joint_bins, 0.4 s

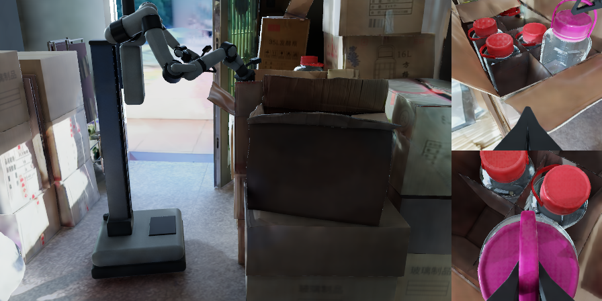R joints -21 22 -16 -109 43 73 12, 607 -115 995, 57 23 -79, 38 -92 0, 11. L joints -37 90 -69 -122 56 -19 -8, 455 200 1030, 69 -61 -38, -66 -75 1, 0. Torso joints 709. Base. Camera 205 -2015 1370, 13 93 -34, 99 -14 0

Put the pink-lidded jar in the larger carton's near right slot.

167 82 143 132 77 125 148 0 128 128 128 128 128 128 128 0 128 128 128 128
